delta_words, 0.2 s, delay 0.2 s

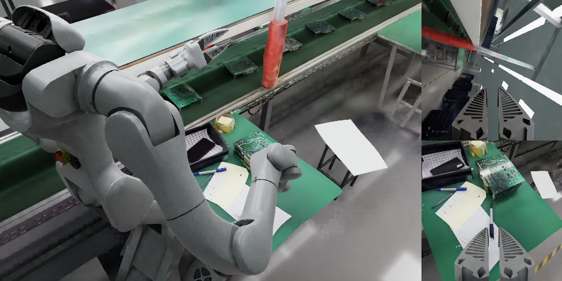R 202 960 645, 2 94 35, 99 -6 13, 29. L 56 568 1046, 82 -25 51, -35 -93 11, 32. Camera 1046, 0 73 69, 100 0 0

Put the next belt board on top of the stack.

R left 1 tipaway 0 open 1 L right 9 down 74 away 5 tipnear 3 ccw 5 tipleft 4 open 1
